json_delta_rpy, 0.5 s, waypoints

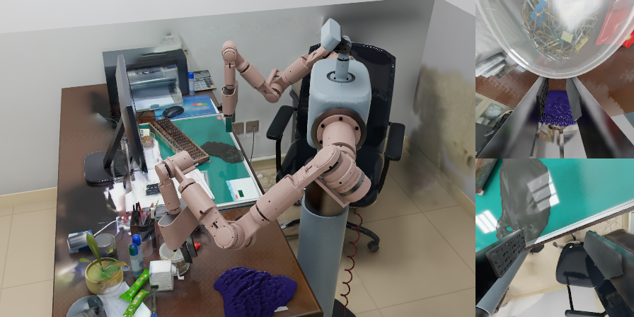R 426 -409 98, -1 1 -100, -1 -100 0, 82. L 436 372 56, -23 7 -97, -30 -96 1, 24. Camera 111 1554 1274, 12 -82 -56, -99 -14 0

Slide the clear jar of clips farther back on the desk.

{"right": {"position": {"x": -1.9, "y": -1.0, "z": -1.9}, "rotation": {"roll": 0.0, "pitch": 0.0, "yaw": 0.1}}, "left": {"position": {"x": 20.1, "y": 1.9, "z": 3.4}, "rotation": {"roll": 0.0, "pitch": -0.2, "yaw": -6.2}, "grip": 0.42}}
